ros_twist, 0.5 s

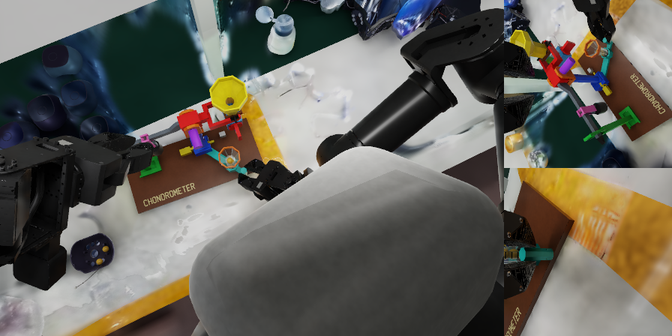R 300 -3 46, 47 33 -82, -59 81 -1, 16. L 340 156 363, 38 -32 -87, 64 77 0, 21. Camera 145 34 873, 19 -7 -98, -34 -94 0

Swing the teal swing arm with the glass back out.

right_twist: {linear: {x: -0.005, y: 0.005, z: 0.000}, angular: {x: 0.02, y: 0.00, z: -0.05}}
right_gripper: {position: 0.000}
left_twist: {linear: {x: 0.000, y: 0.000, z: 0.000}, angular: {x: 0.00, y: 0.00, z: 0.00}}
left_gripper: {position: 0.021}
